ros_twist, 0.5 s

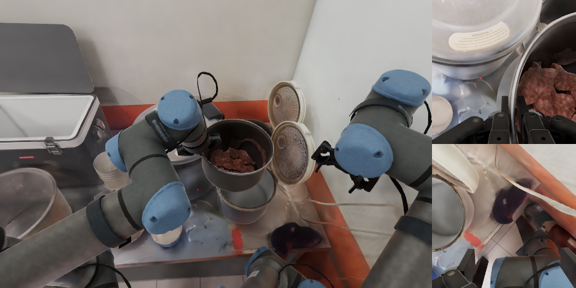R 241 -352 489, 7 -6 -100, -73 -69 -1, 88. L 382 2 465, 43 -12 -89, 18 -96 21, 11. Camera -81 -9 999, 68 -5 -73, -5 -100 1

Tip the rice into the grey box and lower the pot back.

right_twist: {linear: {x: 0.000, y: 0.000, z: 0.000}, angular: {x: 0.00, y: 0.00, z: 0.00}}
right_gripper: {position: 0.087}
left_twist: {linear: {x: 0.002, y: 0.103, z: 0.135}, angular: {x: 0.00, y: 0.00, z: -0.38}}
left_gripper: {position: 0.000}
